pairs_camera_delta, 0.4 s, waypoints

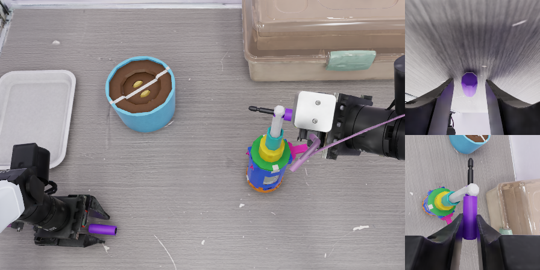R 152 -25 626, -72 -18 67, 17 -98 -9, 18. L -207 187 853, 30 42 86, 9 -91 42, 43. Camera 856, -4 -42 -90

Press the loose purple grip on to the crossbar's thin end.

R: position x=+0 y=+0 z=+0 grip=-13 | L: position x=+2 y=+1 z=+1 rotation rx=+0.2 ry=+0.2 rz=+0.4 grip=-36
